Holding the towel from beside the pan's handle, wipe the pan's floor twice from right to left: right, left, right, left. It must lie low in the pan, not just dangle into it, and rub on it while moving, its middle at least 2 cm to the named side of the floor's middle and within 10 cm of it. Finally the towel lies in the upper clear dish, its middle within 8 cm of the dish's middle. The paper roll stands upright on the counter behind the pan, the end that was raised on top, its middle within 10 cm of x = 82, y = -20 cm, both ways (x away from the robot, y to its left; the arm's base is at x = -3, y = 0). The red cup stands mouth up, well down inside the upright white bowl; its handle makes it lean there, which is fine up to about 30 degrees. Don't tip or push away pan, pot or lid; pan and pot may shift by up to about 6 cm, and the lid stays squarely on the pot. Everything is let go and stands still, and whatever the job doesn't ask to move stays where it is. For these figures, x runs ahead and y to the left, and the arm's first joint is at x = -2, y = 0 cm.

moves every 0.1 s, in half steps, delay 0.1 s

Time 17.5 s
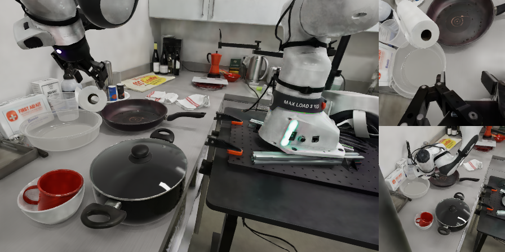C527 R426545398492581558597518487066e524421375

R467564653538424477500
R461584624532432478500
R457596599527440480500
R458586564520456485500
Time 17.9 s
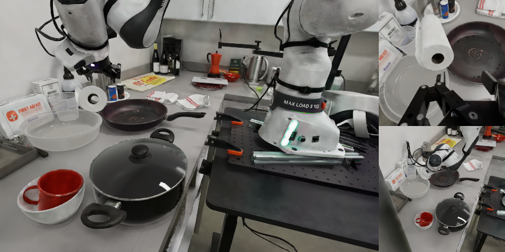C527 R423551422477570568597508525066e521423380

R455568544516466490500
R457542520509480495500
R461526506502488498500
R466514499500494500500
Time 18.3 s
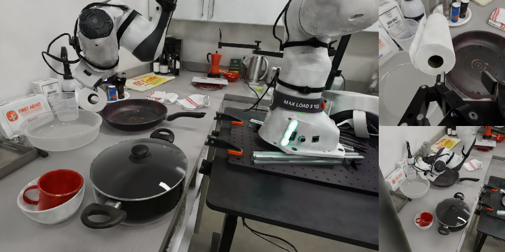C527 R422559430471566569592499539066e515428381

R470510497
R474510498
R476512496
R480512499
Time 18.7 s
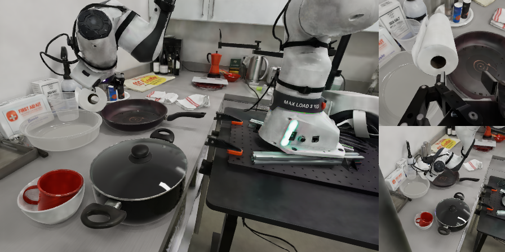C527 R420559430470566569592500540066e515429381

R484510500
R490506499
R496502499
hold
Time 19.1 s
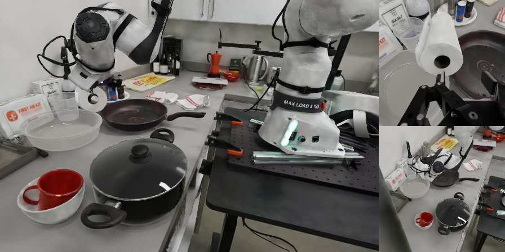C527 R418561430469566569591500542066e513431381

R502496498
R504496499
R504496499
R504496499
R504496501
R504496501
R504496499
R504496499
R504496499
R504496499
R504498499
R504498499
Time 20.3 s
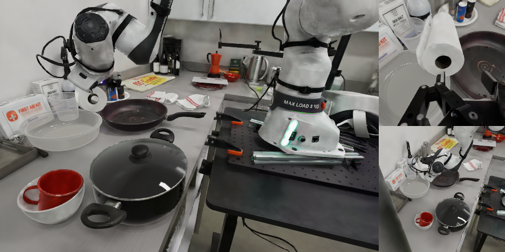C527 R417561430469565569591500542066e513431381

R506500499
R506500499
R506500499
hold
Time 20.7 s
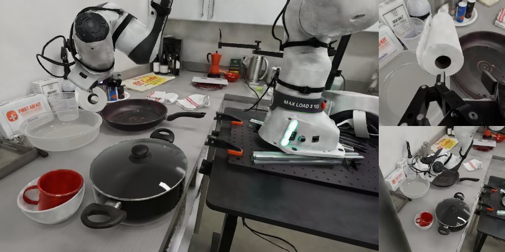C527 R418561430469566569591500542066e513431381

hold
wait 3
R492512513
R488524526
R479540545
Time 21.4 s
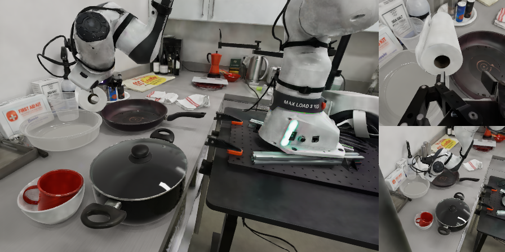C527 R418561430469566569591500541066e513431381

R468556562
R460562563
R457562558
R456558550502494502500
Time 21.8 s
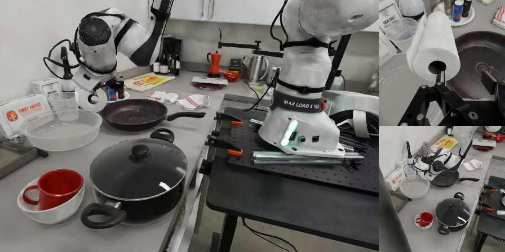C527 R418565437471567569592499539066e510434383

R455554544504494503500
R458550540504494503500
R460548538503494505500
R465538529501494504500
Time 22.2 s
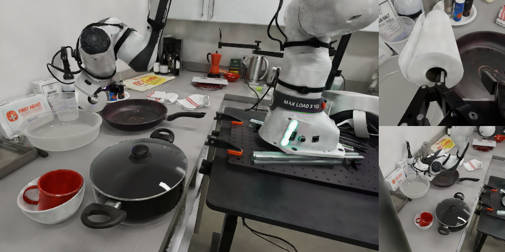C527 R415571443471567569592499540066e506440385

R470530522501494504500
R473522516501496504460
R476518513503496505460
R478516511503496505460
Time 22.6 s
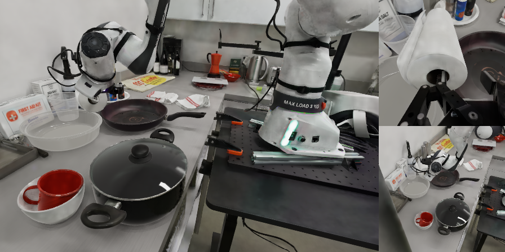C527 R414572444471567569592499540059e505442386

R482518511504496503460
R486518510502498502460
R491514509500498502464
R493510505500500502469
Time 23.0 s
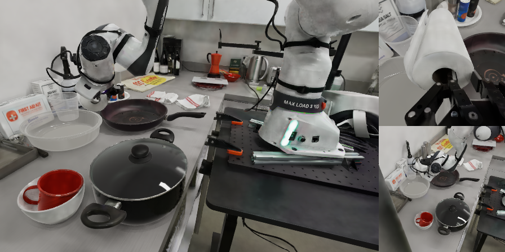C527 R412574445469566569591499541029e504444387

R496504501500500502472
R498500500500500500473
R500498498500500500473
R501496496500500500473
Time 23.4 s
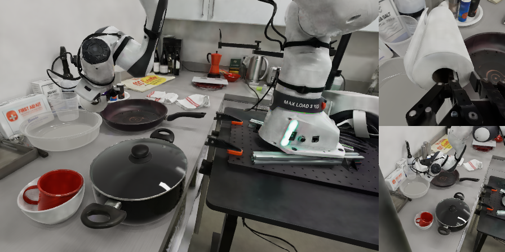C527 R411575446469565569591500541027e503445387

R501496496
R501496496
R501496496
R503496496
R503496496
R503496496
R503496496
R503496496
R503496496
R503496496
R502496498
R502496498
R505478497493502503490
R509458497487504508490
R510424500469512518490
R511396506458518524490
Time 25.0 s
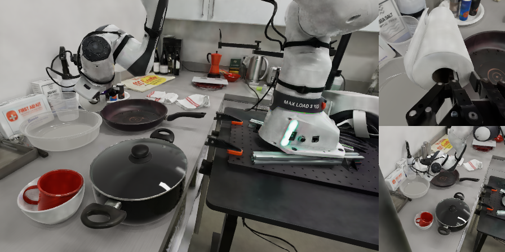C527 R411573444467567567591503541026e505443388

R508378515445528530490
R507372519440534533490
R505382521438538533490
R503396521438540533490
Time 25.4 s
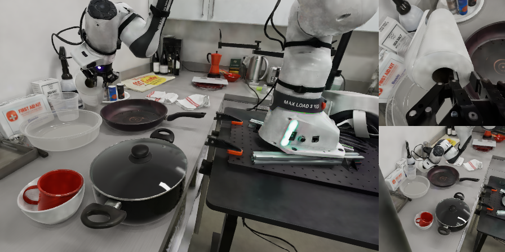C527 R409557446463577552593528524026e513434394

R497412522439544531490
R492422523439546529490
R486432526440548525490
R481436530442548524490
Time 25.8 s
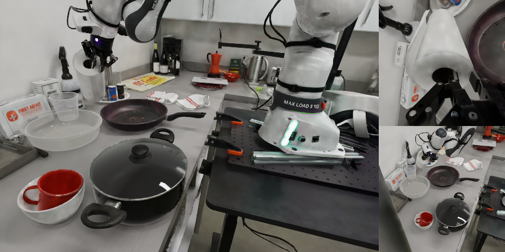C527 R407543449459584535588547491026e522427402

R478442537442552522490
R473448542445554518490
R466452550445558514490
R460458551446560512490
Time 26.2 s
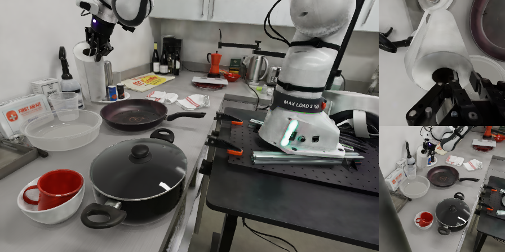C527 R404534454455586522574550454026e528426409

R449466555446564510490
R443476558444566508490
R436484563445568506490
R433490569445570504490
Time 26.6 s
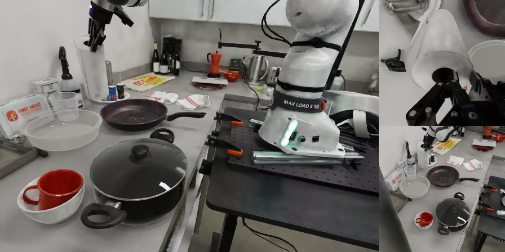C527 R399526461455588515551539423026e528428412

R430496574447572500490
R428502578450572498490
R426508576454568495490
R426514572458564494490
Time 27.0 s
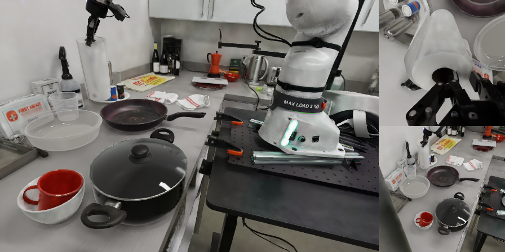C527 R392523470459591510519519404026e522436416

R436518559467550493490
R444518546472538496490
R459518530480524497490
R471516518486514498490
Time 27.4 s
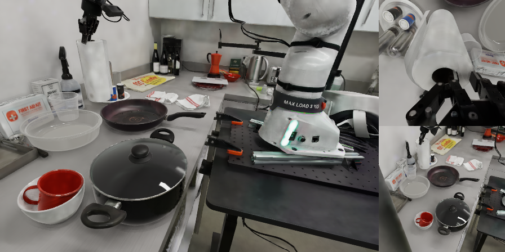C527 R385523479464593506493504400026e514448419

R482514511490506499490
R489512506492502499490
R495512503492502499490
R498512502492502499490
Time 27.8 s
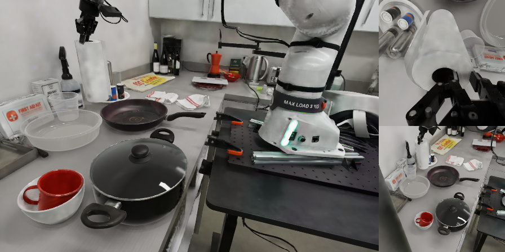C527 R383524480464593506490503400026e512453420

R497508504
R495500505
R495494505
R497492504
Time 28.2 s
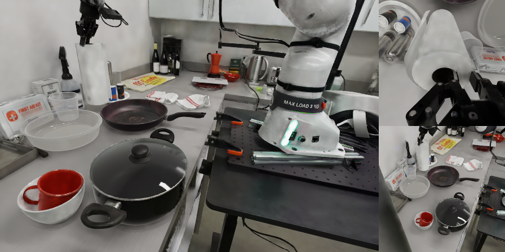C527 R383526480465593503489499401026e511456420

R500494502
hold
hold
hold
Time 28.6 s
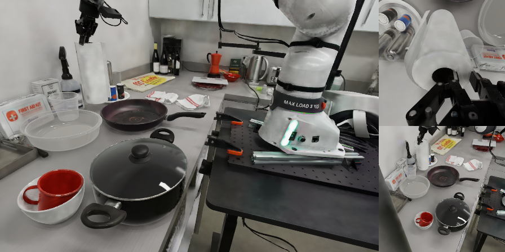C527 R382525480464593503489500401026e510456420

hold
hold
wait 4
R500522498498500498490
R498540498
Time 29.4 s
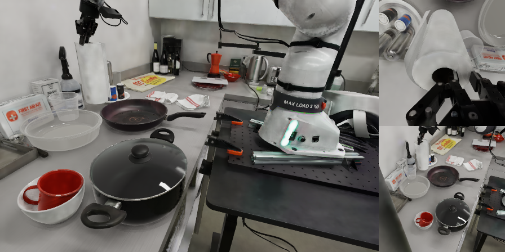C527 R383525480464593503490500401026e510456420

R496562499
R496574501
R491562503
R489544504
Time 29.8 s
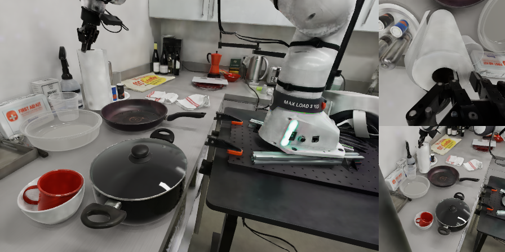C527 R384534479467594501490498401026e510459421

R487528504
R487518504
R489514504
R489516504
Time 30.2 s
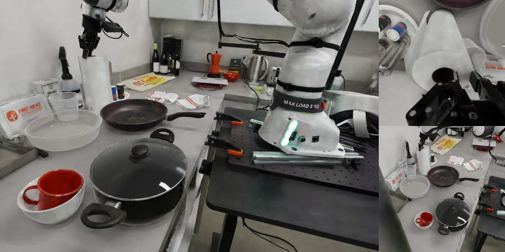C527 R384539479467594501490498401026e509462421

R489516504
R489516504
R489516504
R489516504
R489516504
R493516505
R493516505
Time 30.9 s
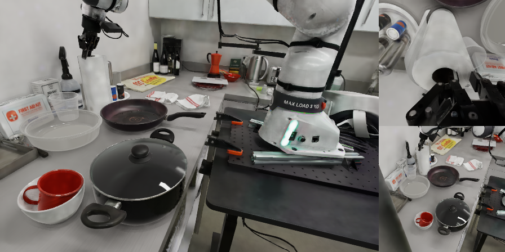C527 R383539479466594502490498401026e509462421

R495516503
R497516504
R497516504
R500510502
R502504498
R504504499502500500527
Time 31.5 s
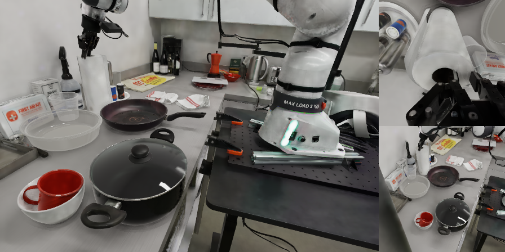C527 R382539479465594502490498401026e509462421

R504504499500500500527
R504504499500500500527
R506504499500500498520
R506502499500500498511
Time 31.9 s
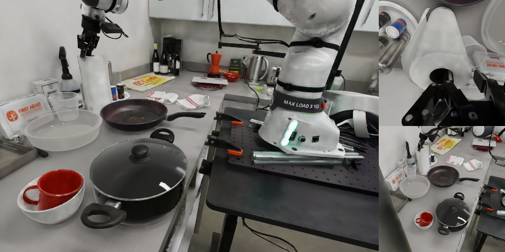C527 R382539479465594502490499401046e509462421

R504500499
hold
R500494498
R500494498
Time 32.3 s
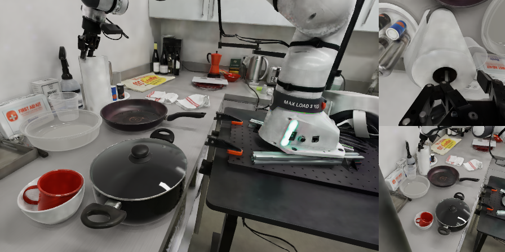C527 R383540479466594502490499401053e509462421

R500494500
R500494500
R502494500
R502494500
R502478500
R502462500
R502440498
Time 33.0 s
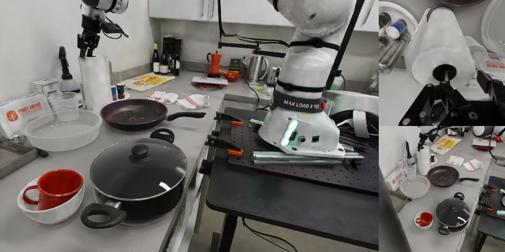C527 R382539479465594503490499401053e509461421

R505424497
R537428508497506495500
R568438518495510493500
R620466538492520489500
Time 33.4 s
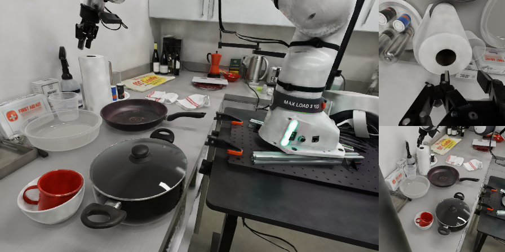C527 R383528481463593504490501401053e511456420

R663488549488526486500
R688510555488532484500
R698522552488534486500
R698534544490536488534
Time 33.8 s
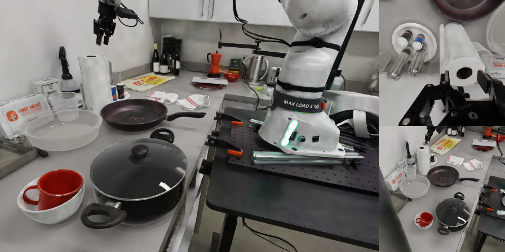C527 R402526491469595505479499402053e520444422

R693544537490536488534
R685550534490536488532
R679554533491534491523
R673556534491534491514
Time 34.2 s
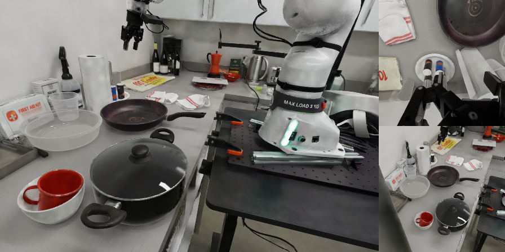C527 R431533502477597506462497408078e530434422

R669558536491534493506
R664558539491534493500
R660558540493534493500
R657558542493534493500
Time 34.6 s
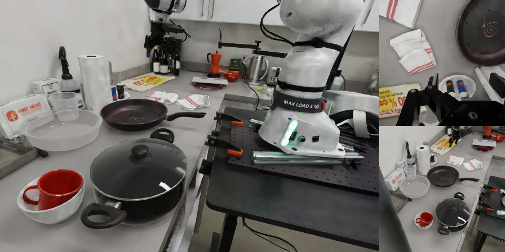C527 R458542510484599506447496415088e538429424

R653558543493532493500
R649562545493532493500
R644564548493532493500
R640570550495532493500
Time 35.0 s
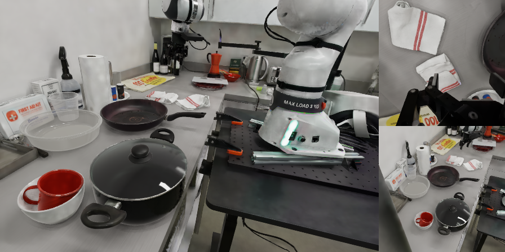C527 R485551519490599504434497425088e543429427

R637580555495534493500
R633588557495534493500
R628596560493532493500
R609590557495528493500
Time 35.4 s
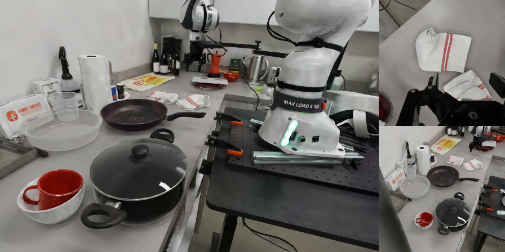C527 R513563526497600502421499439088e547432432

R591582556495526495500
R553564549496520497500
R528550543498514498500
R501534533500508500500
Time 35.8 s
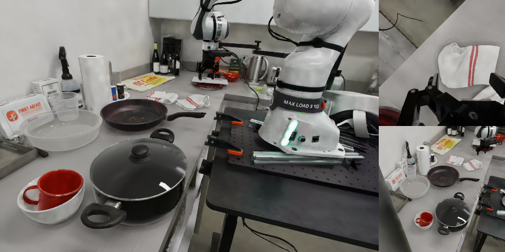C527 R528571531500600500415500447088e549436437

R484522524
R477516519
R477514517
R478514515
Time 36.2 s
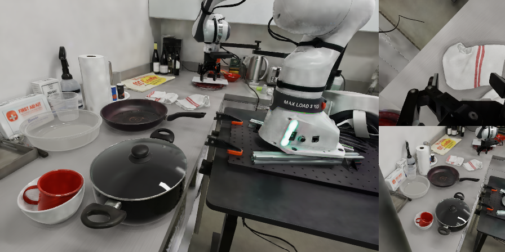C527 R530573533501600500414501449088e549439439

R478514515
R480514511
R485512508
R491508505
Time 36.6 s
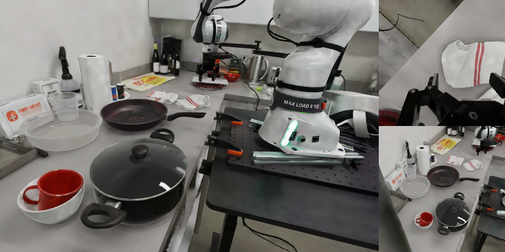C527 R528574534500600501414501449088e549440440

hold
hold
R504494499
R503494496
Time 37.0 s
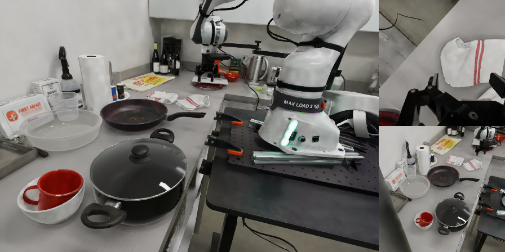C527 R527575535500600501414501450088e548442441

R503496494
R501496492
R501496492
R501496492
R501496492
R501496494
R501496494
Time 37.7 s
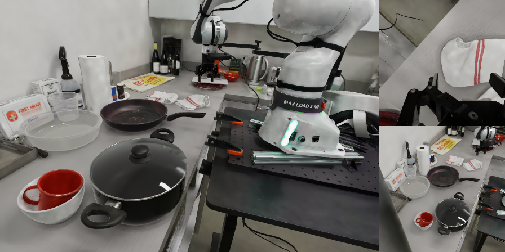C527 R527575535500600501413500450088e549442441

R501496494
R501496496
R501496496
R503496496
R503498496
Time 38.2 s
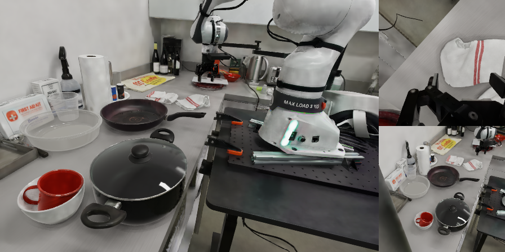C527 R527575535500600500413500450088e549441441

hold
hold
hold
hold
